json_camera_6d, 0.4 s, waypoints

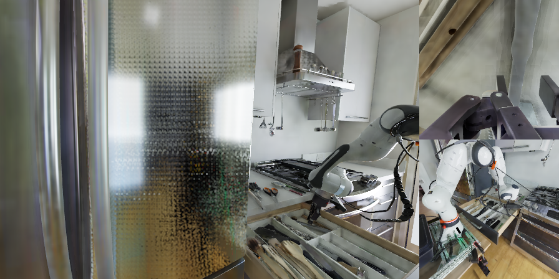R 577 466 966, -30 93 21, -45 6 -89, 36. Camera 429, 3 -100 -9
{"arm": {"position": [0.577, 0.466, 0.966], "rotation": [0.845, 0.359, -0.396, -0.446, 0.063, -0.893], "gripper": 0.036}}

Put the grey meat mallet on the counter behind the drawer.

{"arm": {"position": [0.568, 0.495, 0.973], "rotation": [0.833, 0.358, -0.421, -0.469, 0.056, -0.881], "gripper": 0.036}}
